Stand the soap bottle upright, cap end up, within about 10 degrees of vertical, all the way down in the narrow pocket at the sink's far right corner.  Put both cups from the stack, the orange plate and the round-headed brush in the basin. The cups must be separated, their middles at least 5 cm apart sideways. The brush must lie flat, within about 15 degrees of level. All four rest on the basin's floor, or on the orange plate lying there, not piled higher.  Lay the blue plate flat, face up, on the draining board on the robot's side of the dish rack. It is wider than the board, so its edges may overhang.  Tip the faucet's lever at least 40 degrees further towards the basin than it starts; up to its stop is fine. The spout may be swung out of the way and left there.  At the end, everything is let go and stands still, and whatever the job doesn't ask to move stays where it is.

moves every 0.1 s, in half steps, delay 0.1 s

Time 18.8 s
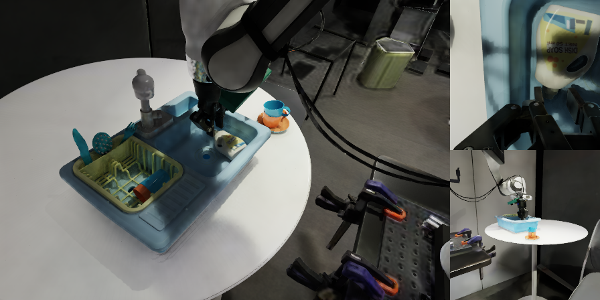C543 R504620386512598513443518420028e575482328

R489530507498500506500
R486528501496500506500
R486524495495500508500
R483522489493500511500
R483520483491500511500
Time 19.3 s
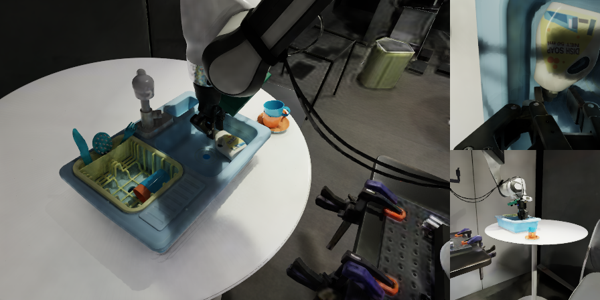C543 R504622386511599513443517420028e574483328

R484518481489500511500
R484518481487498511500
R484516481487498513500
R487514487489498511500
R491512491493496509500
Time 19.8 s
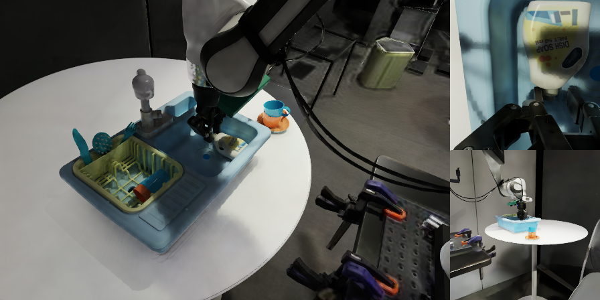C543 R502623383508599508441511420028e575483329

R491512493495496508500
R492510495497496508500
R490500499496496506500
R486490503496496506500
R488470505496498504500
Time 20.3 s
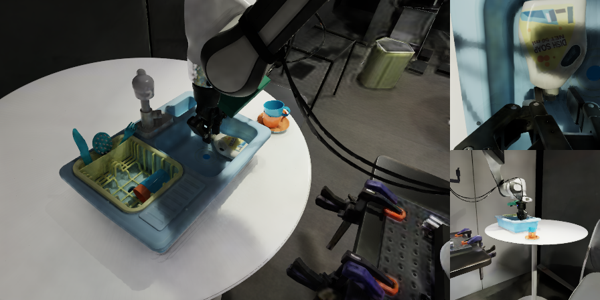C543 R502623383506600507441509419028e575482330

R488450503496498504500
R490454503485496491500
R496466498474494476500
R494482500465494467500
R485496507463494461500
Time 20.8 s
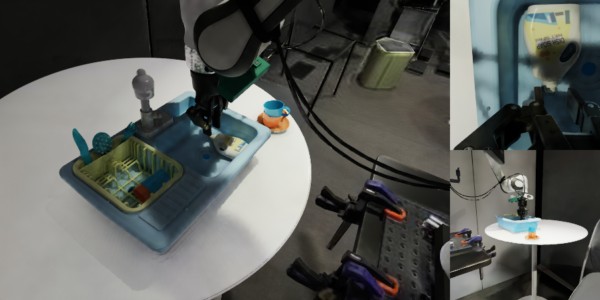C543 R503615382514599500443508418028e575484331

R477512510461492459500
R473522512459492459500
R469528511459492459500
R469528513457494459500
R467528513468496473500
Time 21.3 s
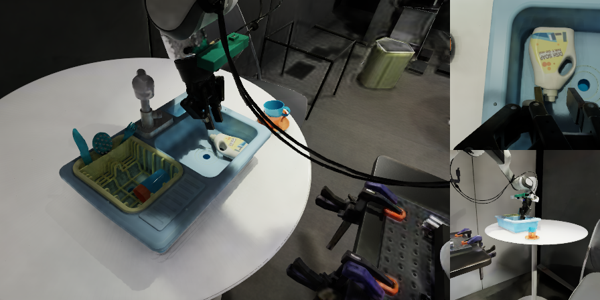C543 R504613383541589479448505415028e567497338

R467528511479498486500
R473524508488498495500
R480514502492498499500
R484506499492500501500
R488504497492500503500
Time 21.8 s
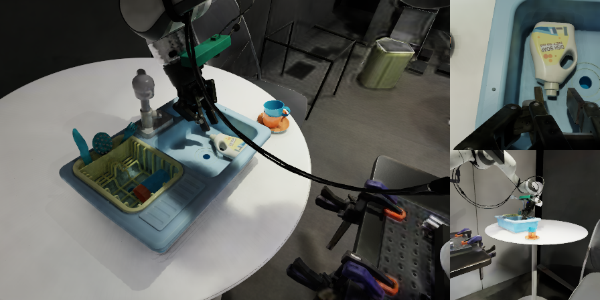C543 R501615384548584474449502414028e561512342

R490504499
R492506501
R496504500
hold
hold
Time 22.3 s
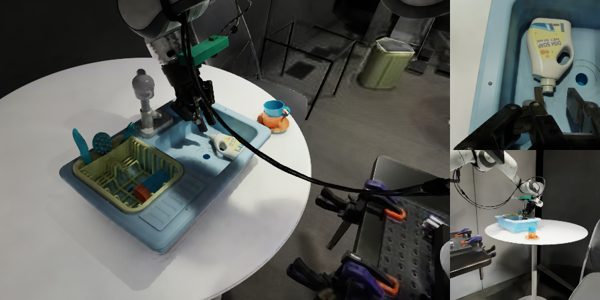C543 R499616384547584471449499414028e561515343

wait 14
R510510497500504496500
R516520497497508492500
R516524497497508492500
R514528499500508494500
R510532499500508496500
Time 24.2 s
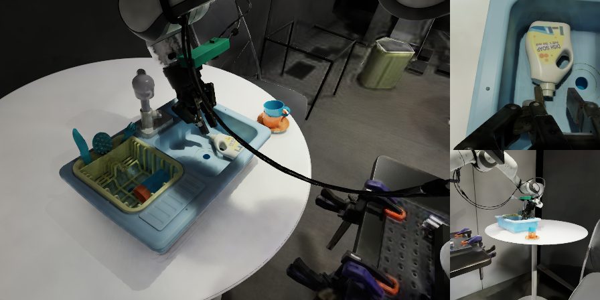C543 R502618383548582469448499415028e561516344

R506532500502506496500
R504532500502506498500
R500530502
R500530502
R498532504504504502500
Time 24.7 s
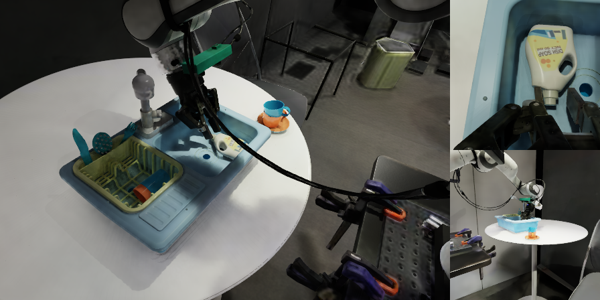C543 R503620382549581468447499415028e561516344

R496532506504504502500
R495528506504504502500
R493522507504504502500
R493520509504504502500
R491520509504504502500
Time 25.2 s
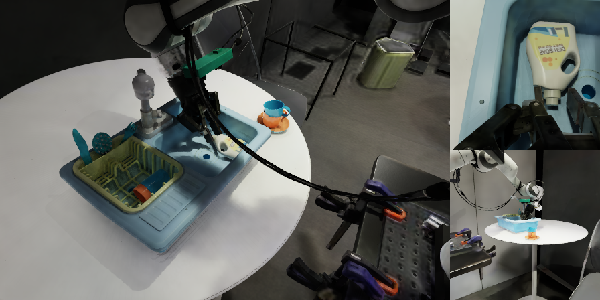C543 R504622382549581468447499415028e561516344

R493518507
R495514506
R496508506
R498504506
R498502506
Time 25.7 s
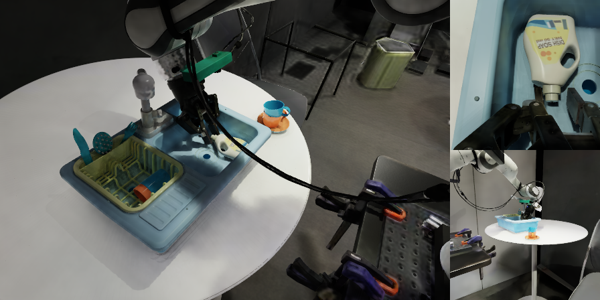C543 R503624382548582468445499416028e560517344

R498502506
R498502506
R500502504
R502500504
R502500502
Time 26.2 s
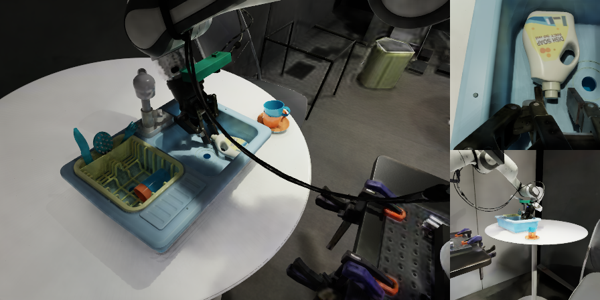C543 R503624382548582468445500416028e560518344

R504498502
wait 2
R508498499
R512498499
R512498499
R512498499
R512498497
R512498497
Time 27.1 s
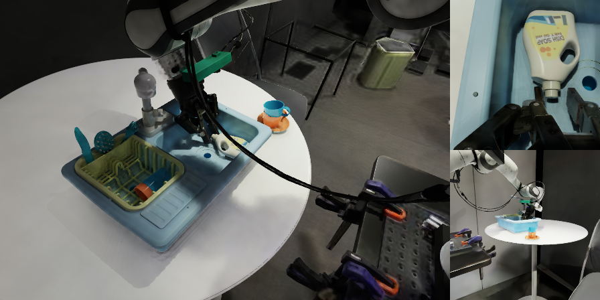C543 R503624383548582469445500416028e560518344

R510498495
R510496495
R506496498
R504494498
R502494500
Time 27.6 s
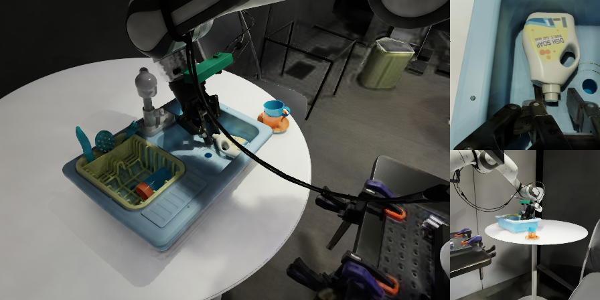C543 R504625382549581468445500416028e560517344

R500494500
R498494500
R498496500
R496496500
R496498500
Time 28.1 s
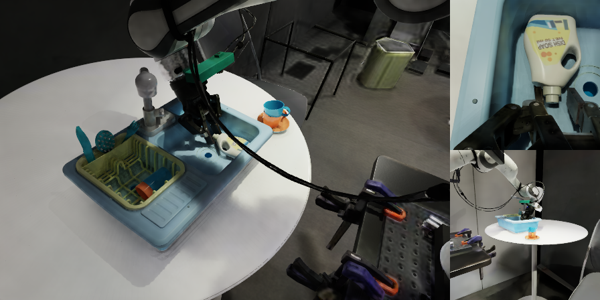C543 R505624383549581469446500416028e561516344

R496500500
R496500498
R496500498
R496500498
R496500498
R496500498
R496500498
R496500498
R496500498
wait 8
R500502500500502500472
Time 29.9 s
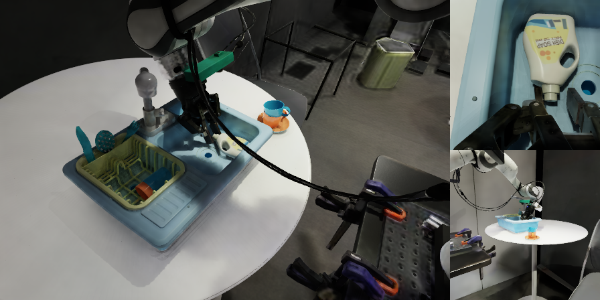C543 R504624383548582469446500416028e561516344

R500502500500500500472
R500502500500500500475
R500502498500500500481
R500502498500500500482
R500502500500500500482
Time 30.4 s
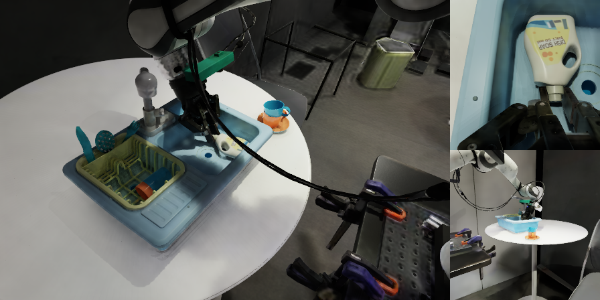C543 R504624383548582469446500416018e561514344

R500470496
R499440492
R492404497509502511490
R488374501516502521490
R486366505523502532490
R491370507527502540490
R496380504529504542490
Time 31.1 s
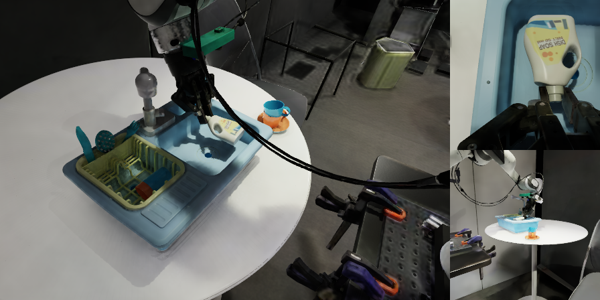C543 R496604387532592479446500416018e568499339

R504392502530504544490
R506404502530504544490
R506412502530504544490
R506424502530504546490
R504434504530506546490
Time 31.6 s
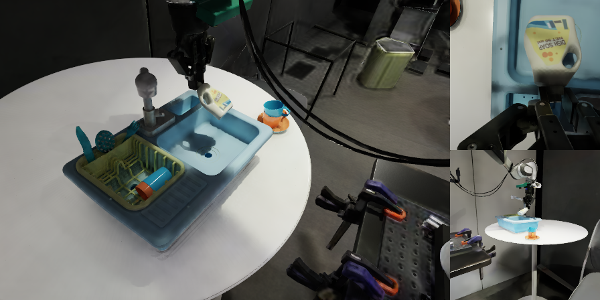C543 R490589391507600496446500416018e579480332

R504446506530506546490
R503456508530506546490
R501468510530506548490
R501478512530506548490
R501488514530506548490
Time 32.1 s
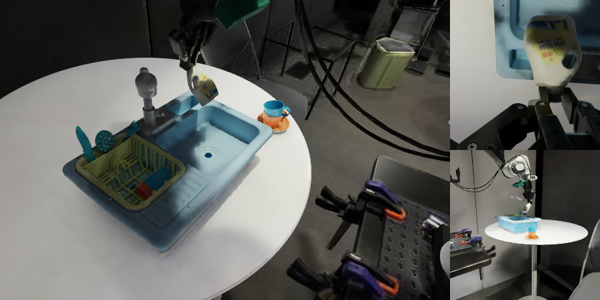C543 R485581395476596516446501416018e589471325

R499496514530508546490
R497502516528508546490
R496504520528506546490
R496508524525506542490
R496514526523506536490
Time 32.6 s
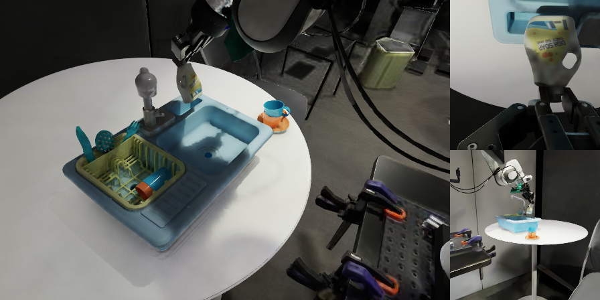C543 R481580397449579533445500416018e589471325

R498514524516506525490
R500516520511506517490
R499516516507506511490
R501514514505506508490
R503518514502506506490
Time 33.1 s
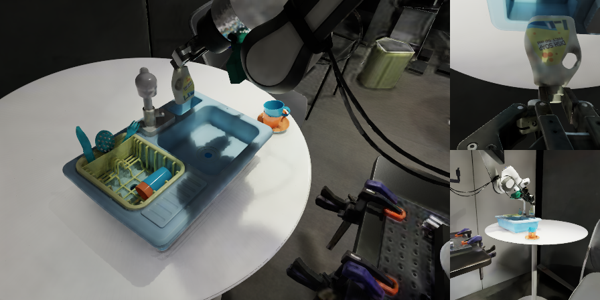C543 R479584399441570539445501416018e585474327

R505518516502506506490
R505512516502506504490
R505508516502506504490
R505502516500506504490
R505500516
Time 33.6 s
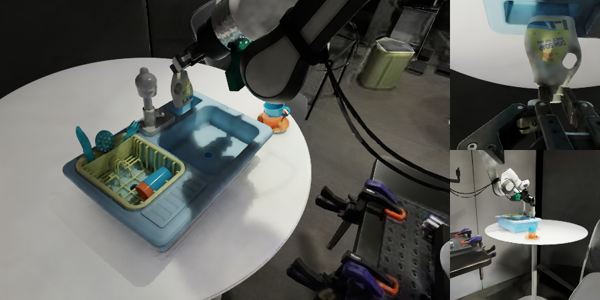C543 R479586399440569540445500417018e583476328

R505500516
R507500515
R505500514
R503502508
R500502502
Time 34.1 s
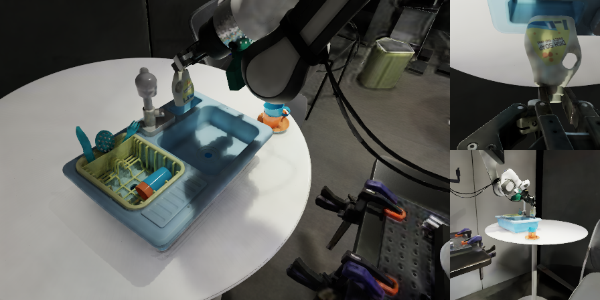C543 R480586401440569541443500418018e583476329

hold
hold
R498506500498500502490
R498512504496500504490
R498518504
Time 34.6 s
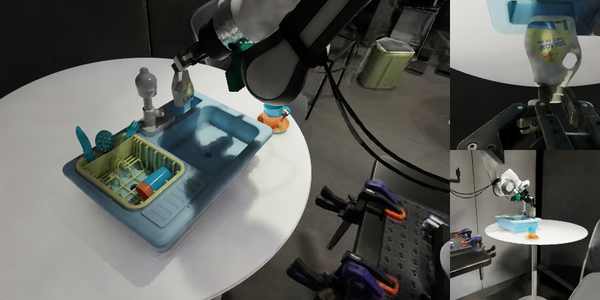C543 R480586401440568541442499418018e582476329

R498520504
R496522502
R494522498
R494528498
R496532498
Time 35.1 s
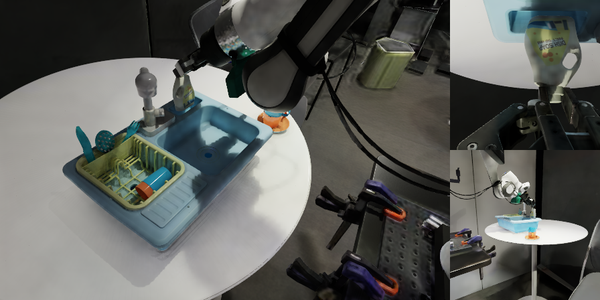C543 R480591401439568541442498419018e580479331

R496534498
R496532498
R496528500
R494518500
R494514500
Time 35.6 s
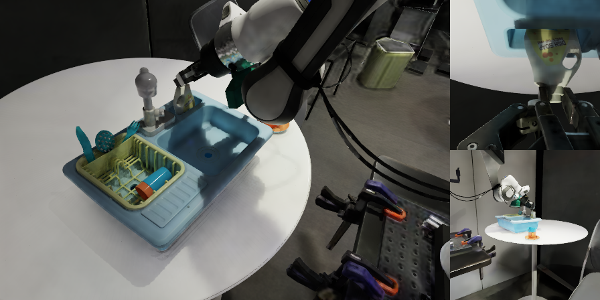C543 R481596401439568541442498418018e578482333

R494514500
R496516500
R496518498
R496512498
R496506500
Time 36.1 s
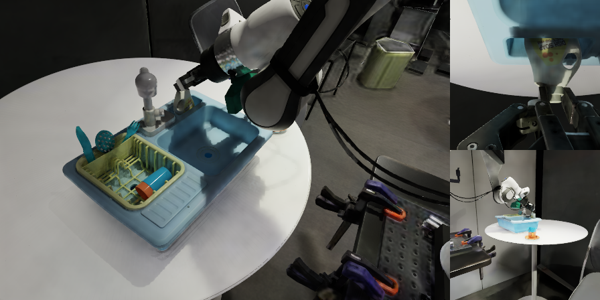C543 R481599401439568541442498418018e576483334

R496502500
R496498500
R496498500
hold
hold
hold
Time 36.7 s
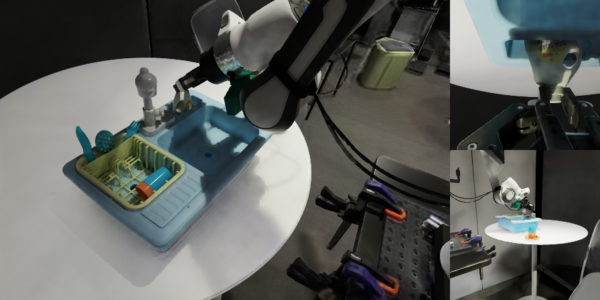C543 R480599401439568541442497418018e576484334

hold
hold
hold
hold
hold
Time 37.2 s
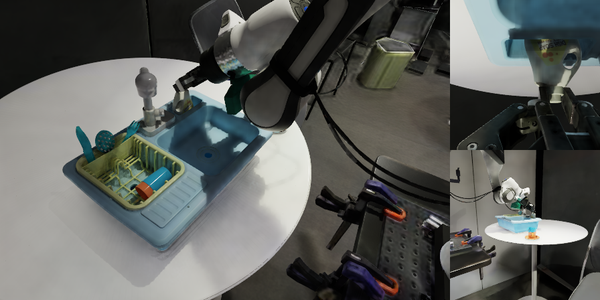C543 R480599401438568540443497418018e577484335

hold
hold
R500502500500500500514
R502500500500500500510
R500500500500500500510
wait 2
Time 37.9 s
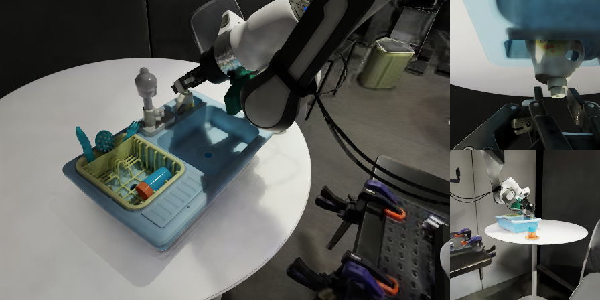C543 R480599401438568540443497418028e577484335

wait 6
R502500500
hold
R529474486
R556450471498502498500
R582446475491504491500
R601446482485508483500
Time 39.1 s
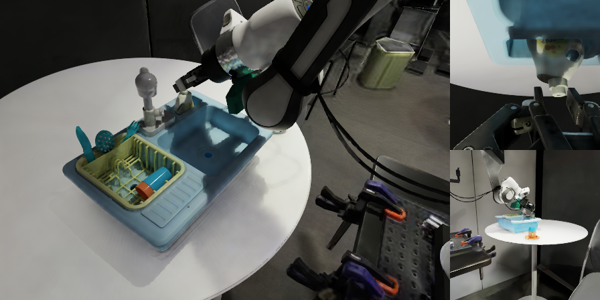C543 R483597400439568540442497418028e580481334

R614462499476514476500
R619476510470520470500
R601484508472518476500
R597492510470518474500
R597500512468520473500
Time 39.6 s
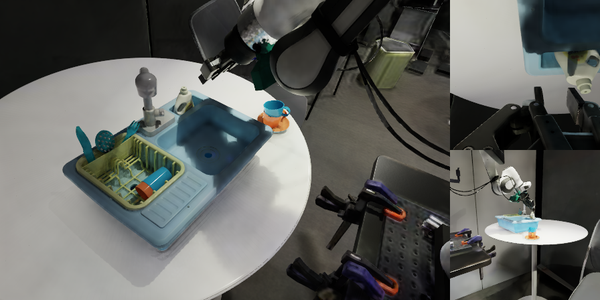C543 R499593404452581534436494423028e593472333

R585502509472518476500
R586502517474518476500
R584506517472520474500
R571506514474516476500
R574508518474516476500
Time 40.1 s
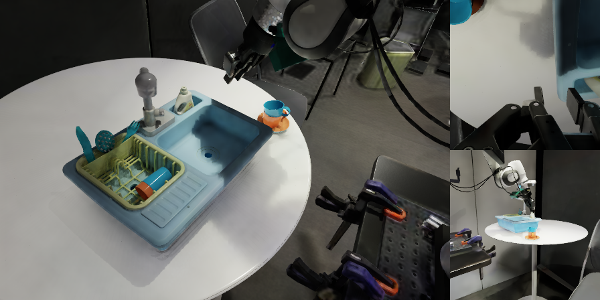C543 R515596409469592523427493432028e602469335

R576510520472516474500
R567510515474514476500
R570516518472516476500
R574522522470516476500
R566526523472516478500
